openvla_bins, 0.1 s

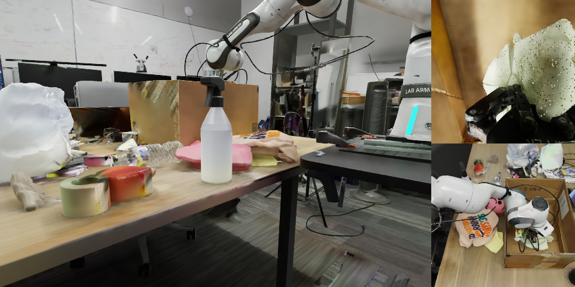R -22 -117 1180, -7 98 20, -72 9 -69, 12. Camera 199, 0 -98 -18

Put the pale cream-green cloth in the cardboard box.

128 128 128 128 128 128 162
